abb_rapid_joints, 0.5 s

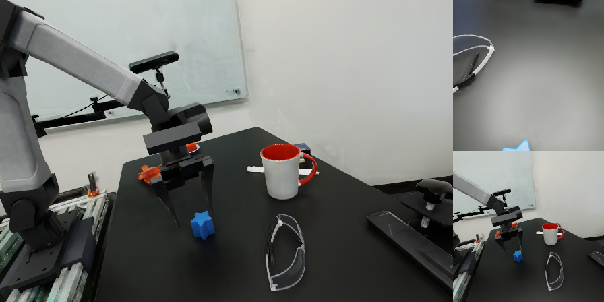R joints -5 101 58 -40 48 81, 303 -122 49, 2 -75 -66, -100 -3 0, 66. Camera 277 -488 335, 27 87 -41, 92 -36 -16
MoveAbsJ [-4.6,101.4,58.3,-40.2,47.9,81.0], vmax, fine, tool0;
g_MoveTo 65.9;

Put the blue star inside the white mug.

MoveAbsJ [-5.4,103.6,57.6,-35.1,47.4,78.8], vmax, fine, tool0;
g_MoveTo 66.0;
